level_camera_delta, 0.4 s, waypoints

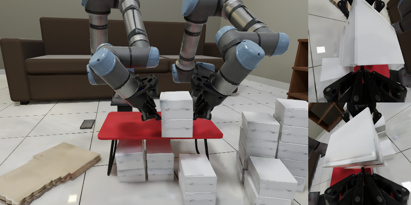R 18 272 716, 56 73 39, -4 50 -87, 0. L 156 266 710, -36 80 48, 3 -50 87, 1. Camera 569, 0 28 96, 100 -1 0

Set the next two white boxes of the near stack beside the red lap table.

R516504466500502500501 L511505467500500500499
